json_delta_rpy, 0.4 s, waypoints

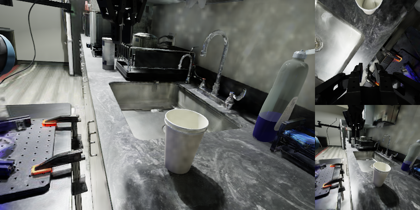R 402 -105 253, 3 1 -100, -83 -56 -3, 24. Camera 297 -518 274, 42 82 -39, 91 -41 12

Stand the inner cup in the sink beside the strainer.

{"arm": {"position": {"x": 60.0, "y": -110.3, "z": -70.4}, "rotation": {"roll": 1.7, "pitch": -2.1, "yaw": -19.2}, "grip": 0.29}}
